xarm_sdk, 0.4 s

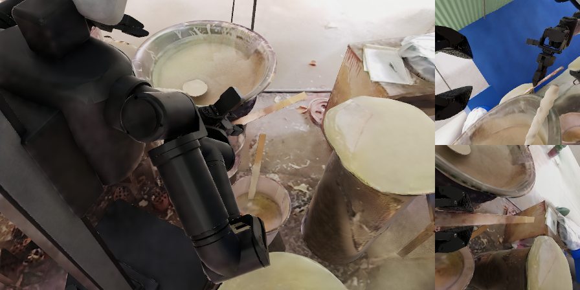R 339 -248 944, 75 -18 -63, -45 -85 -29, 25. L 403 117 1132, 16 -98 -10, 53 17 -83, 50. Camera -321 -506 1741, 55 27 -79, 45 -89 0
right.set_servo_cartesian([339.0, -248.4, 943.6, -155.6, -45.9, -46.0])
right.set_gripper_position(226)
left.set_servo_cartesian([403.0, 117.3, 1131.6, -96.6, 33.3, -174.5])
left.set_gripper_position(456)

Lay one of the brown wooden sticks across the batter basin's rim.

right.set_servo_cartesian([440.2, -246.9, 991.4, -160.1, -59.1, -25.8])
right.set_gripper_position(0)
left.set_servo_cartesian([403.0, 117.2, 1131.6, -96.6, 33.3, -174.6])
left.set_gripper_position(461)
